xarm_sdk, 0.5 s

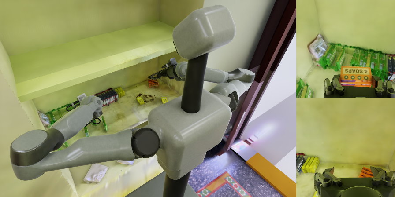R 545 -214 170, 83 12 -55, 13 -99 -2, 89. L 527 334 124, 74 18 -65, 25 -97 1, 70. Camera -353 424 926, 62 -42 -66, -55 -83 0
right.set_servo_cartesian([544.9, -213.8, 170.0, -177.6, -56.8, 5.6])
right.set_gripper_position(850)
left.set_servo_cartesian([527.0, 333.5, 123.6, 179.5, -49.7, 14.6])
left.set_gripper_position(662)

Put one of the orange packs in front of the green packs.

left.set_servo_cartesian([523.2, 359.6, 74.0, 179.8, -48.6, 17.3])
left.set_gripper_position(271)
